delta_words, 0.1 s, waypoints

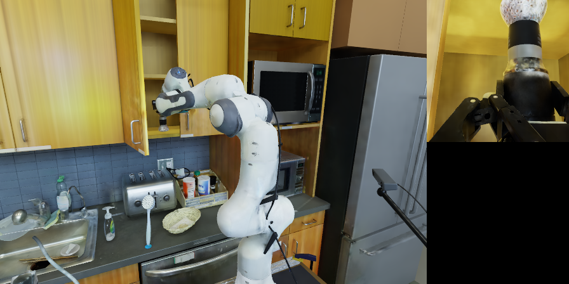R -281 121 1284, -39 53 75, -88 2 -47, 56. Camera 899, 0 23 97, 100 0 0

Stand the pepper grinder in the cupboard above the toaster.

R left 26 down 2 away 50 tipnear 1 tipleft 1 close 41
